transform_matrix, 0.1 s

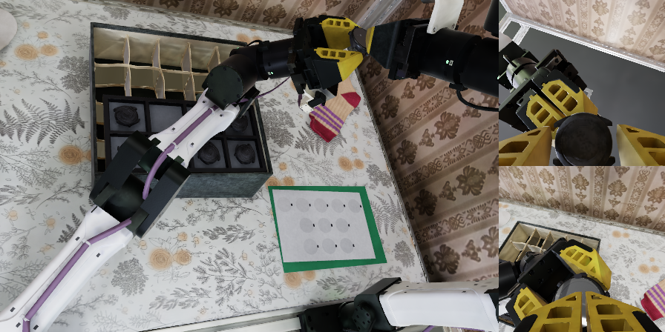R 347 -187 409, 76 26 -59, 31 -95 -2, 0. L 354 -180 378, -29 -63 72, 91 -41 1, 40. Camera 2 197 723, 39 -41 -82, -18 -91 38
right matrix: 0.569 0.310 0.762 0.347 0.165 -0.950 0.264 -0.187 0.806 -0.024 -0.592 0.409; gripper: 0.000
left matrix: -0.284 0.913 -0.292 0.354 -0.657 -0.407 -0.635 -0.180 -0.699 0.012 0.715 0.378; gripper: 0.040

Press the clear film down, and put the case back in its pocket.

right matrix: 0.569 0.310 0.761 0.347 0.165 -0.950 0.264 -0.187 0.806 -0.024 -0.592 0.409
left matrix: -0.279 0.914 -0.296 0.352 -0.663 -0.406 -0.629 -0.178 -0.695 0.021 0.719 0.382; gripper: 0.026
